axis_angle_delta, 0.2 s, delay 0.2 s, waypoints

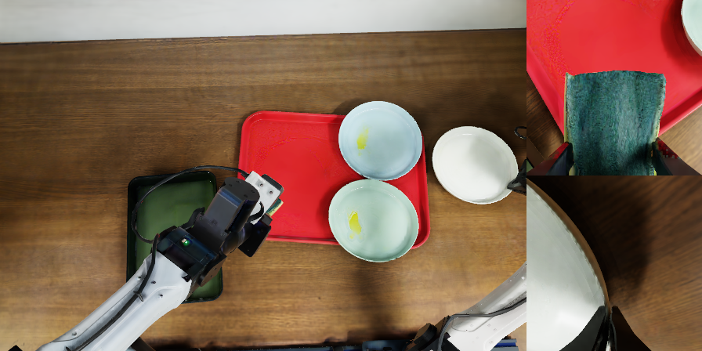R 333 -515 24, 15 23 -96, -57 -78 -27, 4. L 264 38 126, 48 -39 -78, -63 -77 0, 39. Camera 36 37 898, 36 -2 -93, -4 -100 0

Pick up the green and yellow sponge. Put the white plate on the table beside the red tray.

right position: 0.1 0.0 0.3; rotation: -0.47 0.61 -0.64 0.2; gripper: 2.0
left position: 0.0 0.0 0.0; rotation: 0.72 -0.62 0.32 0.8; gripper: 2.8
